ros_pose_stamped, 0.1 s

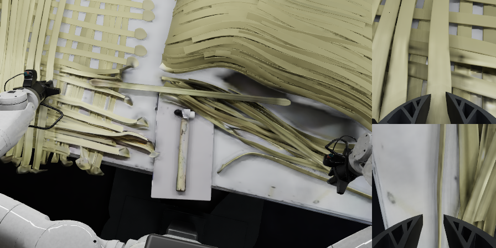R 320 -437 66, -23 9 -97, 96 -13 -24, 22. L 439 571 41, 57 12 -81, 21 -98 0, 25. Camera 157 13 1246, 20 4 -98, 21 -98 0
right_pose: {position: {x: 0.3200, y: -0.4366, z: 0.0659}, orientation: {x: -0.750, y: -0.649, z: 0.059, w: 0.108}}
right_gripper: {position: 0.0216}
left_pose: {position: {x: 0.4395, y: 0.5707, z: 0.0406}, orientation: {x: -0.947, y: -0.099, z: -0.304, w: 0.031}}
left_gripper: {position: 0.0249}

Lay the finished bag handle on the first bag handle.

right_pose: {position: {x: 0.3191, y: -0.4358, z: 0.0800}, orientation: {x: -0.753, y: -0.646, z: 0.062, w: 0.111}}
right_gripper: {position: 0.0316}
left_pose: {position: {x: 0.4430, y: 0.5696, z: 0.0599}, orientation: {x: -0.947, y: -0.098, z: -0.304, w: 0.031}}
left_gripper: {position: 0.0000}
